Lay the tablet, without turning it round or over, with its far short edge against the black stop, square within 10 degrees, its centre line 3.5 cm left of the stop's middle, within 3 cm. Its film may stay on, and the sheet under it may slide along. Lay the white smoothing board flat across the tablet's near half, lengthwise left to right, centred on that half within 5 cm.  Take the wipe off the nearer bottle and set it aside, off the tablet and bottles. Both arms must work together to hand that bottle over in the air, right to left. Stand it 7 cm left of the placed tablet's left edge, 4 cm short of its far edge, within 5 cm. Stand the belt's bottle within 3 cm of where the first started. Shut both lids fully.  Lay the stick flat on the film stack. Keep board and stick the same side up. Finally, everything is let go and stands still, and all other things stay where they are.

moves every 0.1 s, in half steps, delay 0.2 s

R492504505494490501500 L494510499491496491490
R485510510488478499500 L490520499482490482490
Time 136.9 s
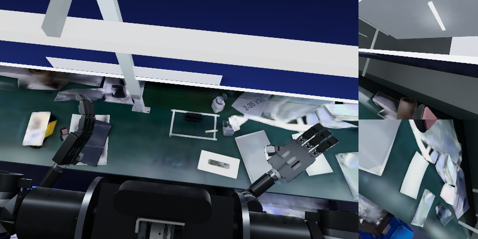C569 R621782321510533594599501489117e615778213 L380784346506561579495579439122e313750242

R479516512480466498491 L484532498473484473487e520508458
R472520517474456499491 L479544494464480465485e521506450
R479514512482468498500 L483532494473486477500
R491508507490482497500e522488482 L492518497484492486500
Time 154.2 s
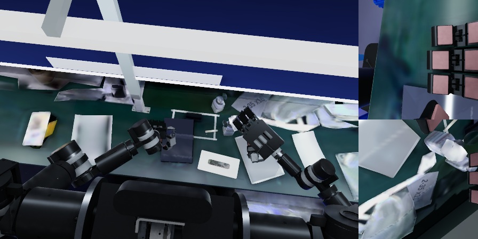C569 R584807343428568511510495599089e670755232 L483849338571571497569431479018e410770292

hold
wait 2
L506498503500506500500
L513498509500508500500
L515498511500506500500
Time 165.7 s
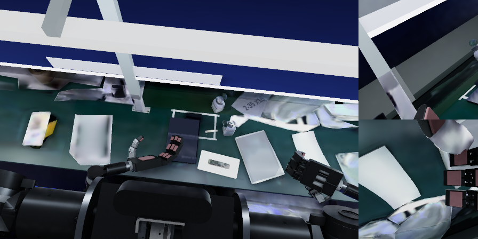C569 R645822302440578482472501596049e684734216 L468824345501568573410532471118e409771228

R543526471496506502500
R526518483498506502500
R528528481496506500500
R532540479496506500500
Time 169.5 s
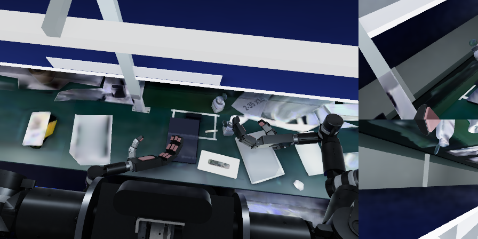C569 R592807362444574538427435519100e650756278 L468824345501568573410532471118e409771228

Re492502503
Re490502503
hold
hold
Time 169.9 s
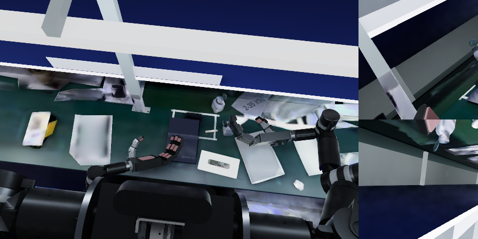C569 R590806364444574539426435516100e646756282 L468824345501568573410532471118e409771228

hold
hold
hold
hold
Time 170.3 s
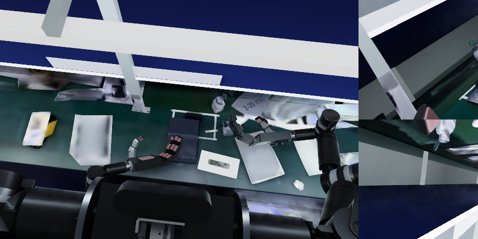C569 R590806364444573539426435516100e646756282 L468824345501568573410532471118e409771228

hold
R484500498
R468500497
R443500492502500502500
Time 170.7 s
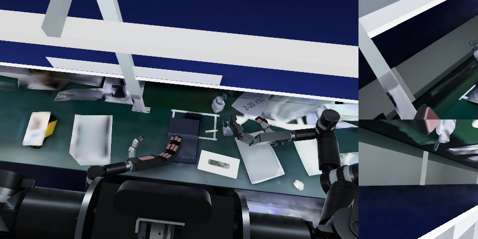C569 R589806364444574539426435517100e646757281 L468824345501568573410532471118e409771228

R421500490
R437518490500498502494
R459536492500498502494
R478550496
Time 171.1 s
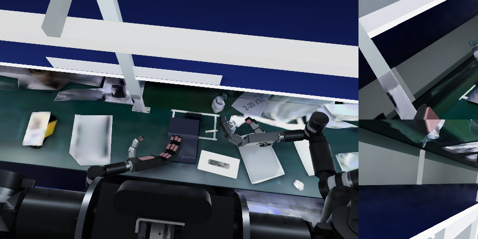C569 R577807363444573539426434516097e644760278 L468824345501568573410532471118e409771228

R490558499
R490548501
R490536503
R492516503500500498486
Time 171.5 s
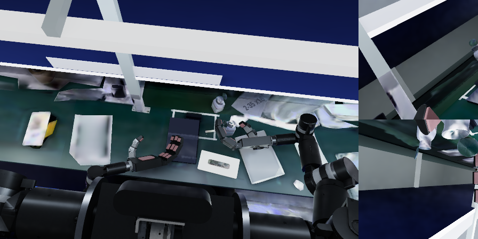C569 R572819362443572539427434516094e632760286 L468824345501568573410532471118e409771228

R492500501500498500486
R496490500500500500489
R496486500500500500488
R498488500500500500489
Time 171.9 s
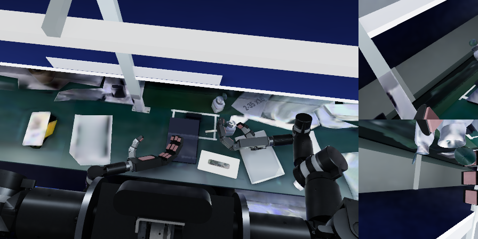C569 R571820362443573539426434516068e626759289 L468824345501568573410532471118e409771228

R506488497502500500487
R500494500500500500488
R502500498500500500487
hold
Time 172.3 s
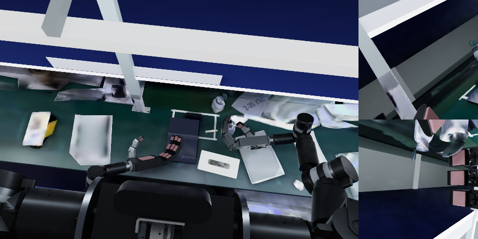C569 R571818362443573539426434516043e632761285 L468824345501568573410532471118e409771228

hold
hold
hold
R500500500500500500486
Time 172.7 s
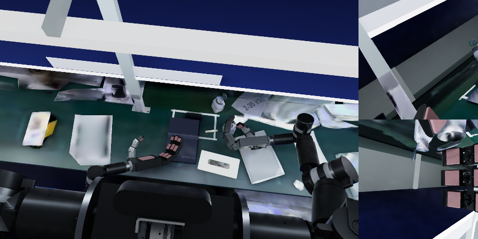C569 R570818362444573539426435516044e632761285 L468824345501568573410532471118e409771228

R502500500500500500486
hold
hold
hold
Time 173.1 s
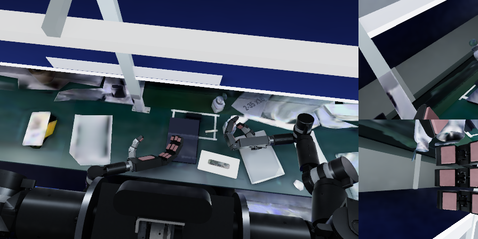C569 R571818362444573539426435516030e632761285 L468824345501568573410532471118e409771228

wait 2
R502500500
R506500501
R508502503
R510504503
R506502501
hold
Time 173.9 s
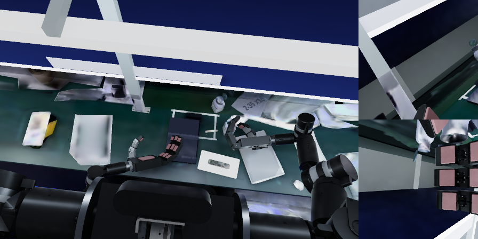C569 R573819362444573539426434516030e631760286 L468824345501568573410532471118e409771228

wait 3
R498502498
R498504498
R500506498
R500508500
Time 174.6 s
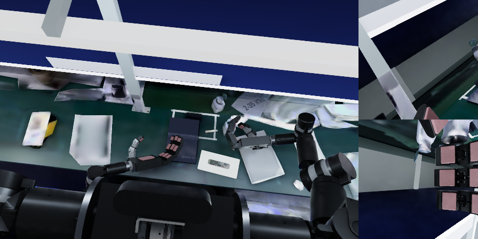C569 R572819362444573539426435516030e630760288 L468824345501568573410532471118e409771228

R498504502e478494516
hold
hold
hold
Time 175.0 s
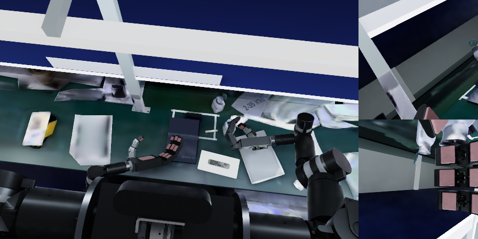C569 R572820362444573539426435516030e626759290 L468824345501568573410532471118e409771228

R500502500500502502500
R500504500
R500504498
hold
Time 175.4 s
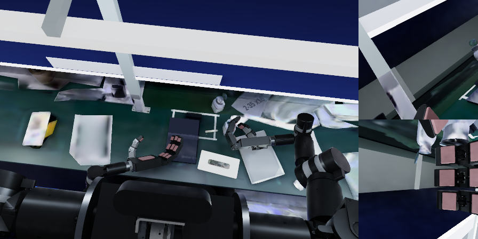C569 R572820362444573539427434517030e625759291 L468824345501568573410532471118e409771228

hold
hold
R500484500500500500518
R500466500500500500518
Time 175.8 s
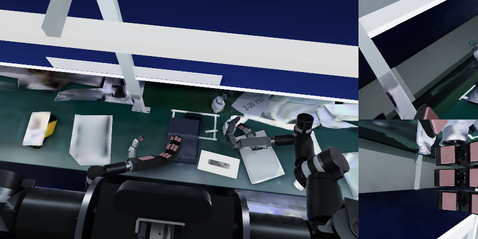C569 R572821362444573539427434517030e627759289 L468824345501568573410532471118e409771228

R500466500492504483514e617526389
R503474494485504467509e603508409
R497478490482504458508
R493482493479502452506
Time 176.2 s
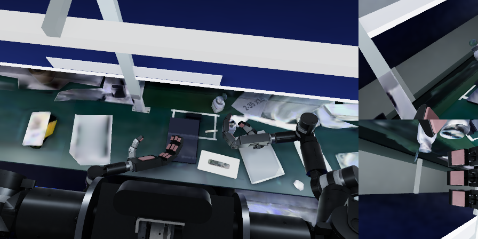C569 R572815362455583533419447523059e642761278 L468824345501568573410532471118e409771228

R489484493477500452510
R488482497479502452508
R488490497482502458500
R486500499482500464500
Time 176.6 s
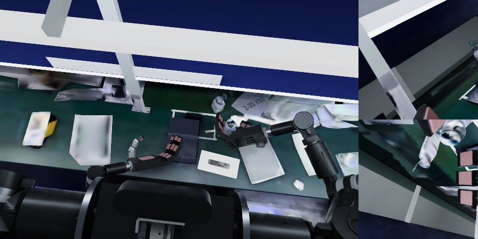C569 R571813361487598517407482532073e651757276 L468824345501568573410532471118e409771228

R486526499490498481500
R486546501e462524500
R494550497e463530490
R491544495
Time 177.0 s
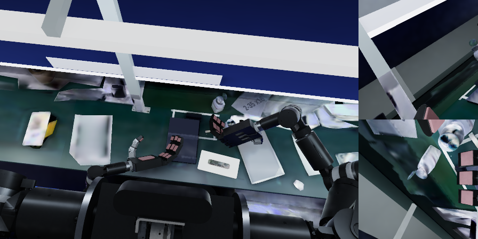C569 R569815362508599509406505533073e647753285 L468824345501568573410532471118e409771228

R492524497498500498488
R492508497498500498488
R492502499498498502492
R494502499498500502491
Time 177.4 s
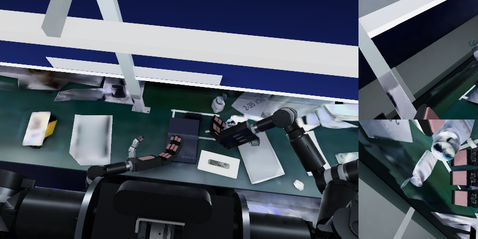C569 R568822362509599508406506534061e642757283 L468824345501568573410532471118e409771228

R494504499500500500492e487510495
R494504497500498500490e485510495
R493502495498500500492
R498504496498500500492
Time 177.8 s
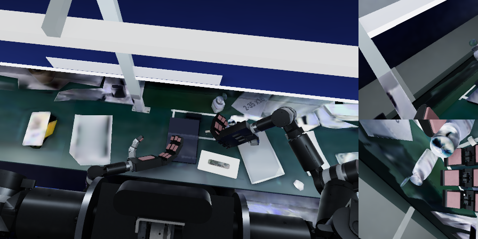C569 R568822362509599508406506533043e641758283 L468824345501568573410532471118e409771228

R498504496
R498502496
hold
R498502498
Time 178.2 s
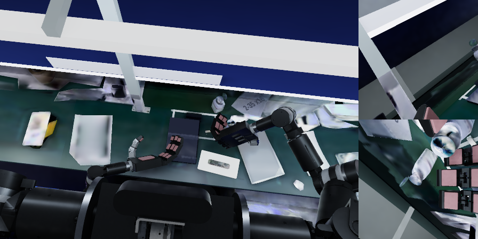C569 R567822362509599508406506533035e640758283 L468824345501568573410532471118e409771228

hold
R500494498
R500484498
R500472500
R500464500
R500478502
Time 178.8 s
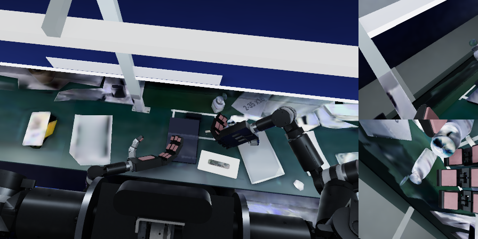C569 R567819361509599507406506533035e641758284 L468824345501568573410532471118e409771228

R500496502
hold
hold
hold
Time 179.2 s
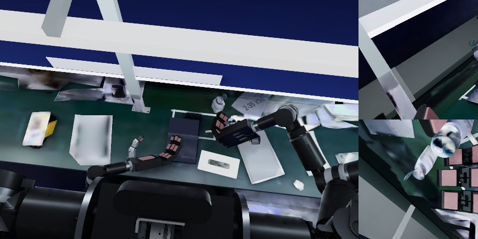C569 R567816362509599507406506533035e641757284 L468824345501568573410532471118e409771228

R482488502
R464476504
R432460507500502500500
R408448509500506500500
R404456508502520502500 Le480508498
R406470508502534502500 Le476508498
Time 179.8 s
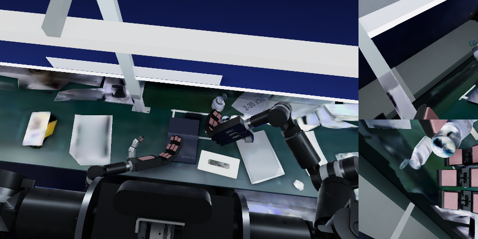C569 R557810363510599506407507536035e636757287 L468824345501568573410532471118e408771228

R406484506502546500500
R406490506502554500500e397540478
R404492502502556502500 L519500504500498500500
R402492502500558502500 L535500506498496500500
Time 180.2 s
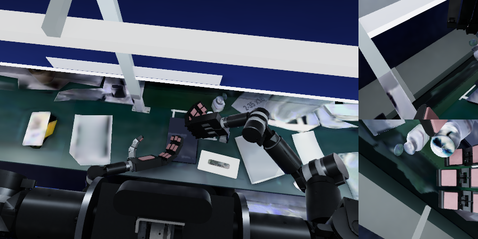C569 R535804366512599503427507568035e616762286 L468824345501568573410532471118e407771229

R404494502500554500500 L566500513498492498500e526498513
R404492502502552500500 L593500523500490500500e539494524
R424494502500540500500 L593496525500488500500
R446496500500526500500e432476505 L585492527500482498500
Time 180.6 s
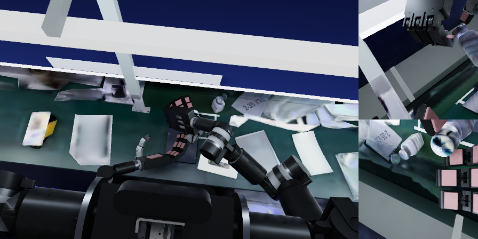C569 R516803367511599497466506594035e590766282 L481825348496569572412531466118e414769231

R474496501502514500500e482484518 L581490528500478498500
R494496503 L577486530500478498500e548486535
L561478530498480498488e530494535
L545472530500482500488
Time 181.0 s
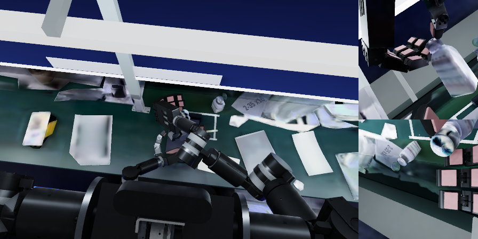C569 R509802367511599496478506597035e577763281 L497823354487569572417532454118e427765236

Re512494515 L531468529500486500488
Re514494517 L525468526498488500487
L514468519502494502494
L509472509502498500492
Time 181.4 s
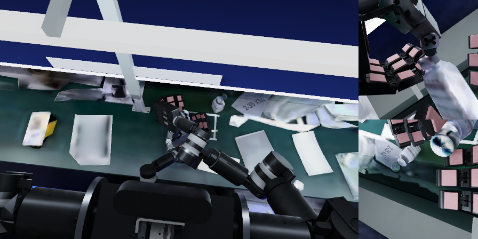C569 R509802367511599497478506597035e579763283 L507815361477569568425532442093e433763243

L503488508500498502489
L503500506500500502488
L503502506502500502492e482516518
L501504506500500500491e478518520
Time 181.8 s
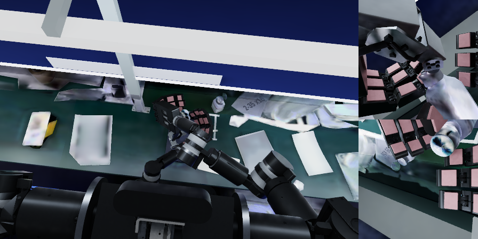C569 R509802367511599496478506597035e579763283 L509812363477569568425532442073e432764245

L501502506502500502492
L498502504502500502490
L498504500500500500493
L494504501500498500493
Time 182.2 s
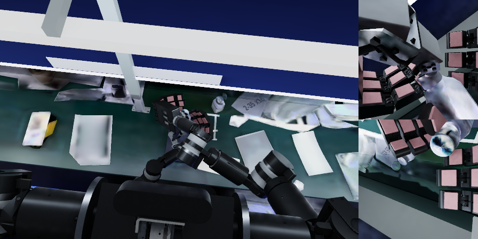C569 R509802367511599497478506597035e579762283 L510812363476569569425532442054e431766248

L494504501
L496504500
L496504500
L496504500
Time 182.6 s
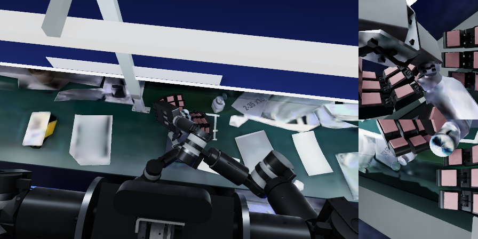C569 R509802367511599496478506597035e579762283 L511812364476569569425532442047e430766248

L496504500
hold
hold
hold
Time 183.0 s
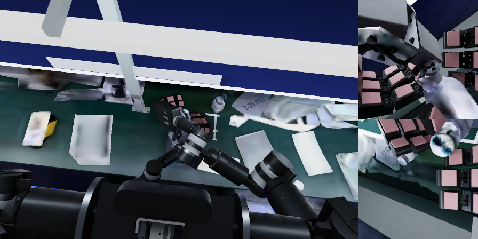C569 R509802367511599496478506597035e579762283 L510812364476569569425532442047e430766248

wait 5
R500500498500500500515
R500500498500500500515
R502500496498500500518
R502500496498500500514
R500494498500500500515
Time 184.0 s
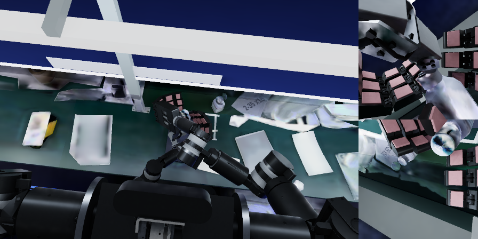C569 R509802367511599496478506597056e579762283 L510812364476569568426532442047e430766249

R500488498500500500510
R500472498 Le487510507
R500456496 Le485510510
R508442495 L500518502
